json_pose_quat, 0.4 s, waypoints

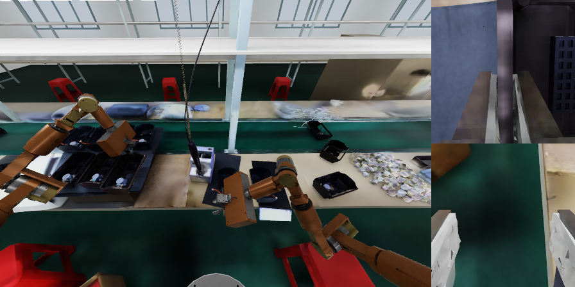R 420 0 213, 4 67 -74, 100 1 6, 33. L 662 412 238, -6 -20 -98, -100 0 6, 3. Base. Camera 208 -1 741, 73 0 -69, 0 -100 0
{"right": {"position": [0.420, 0.000, 0.213], "rotation": [0.235, -0.647, -0.671, -0.274], "gripper": 0.033}, "left": {"position": [0.662, 0.412, 0.238], "rotation": [0.093, 0.706, -0.701, 0.049], "gripper": 0.003}, "base": [0.000, 0.000, 0.000]}

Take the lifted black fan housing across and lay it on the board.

{"right": {"position": [0.431, -0.110, 0.183], "rotation": [0.232, -0.652, -0.670, -0.269], "gripper": 0.034}, "left": {"position": [0.712, 0.442, 0.218], "rotation": [0.096, 0.708, -0.698, 0.048], "gripper": 0.000}, "base": [0.000, 0.000, -0.001]}
